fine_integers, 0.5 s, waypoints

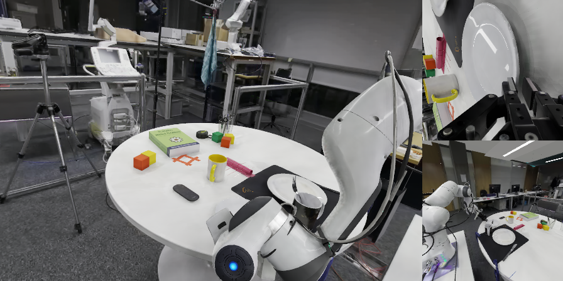R 507 356 22, 48 -68 -54, -32 44 -84, 15. Camera 172 851 560, 66 -65 -38, -66 -74 11
50738,35601,2179,-7768,24125,-13128,1475

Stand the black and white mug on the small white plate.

47815,33891,11305,-7572,24865,-12291,2822
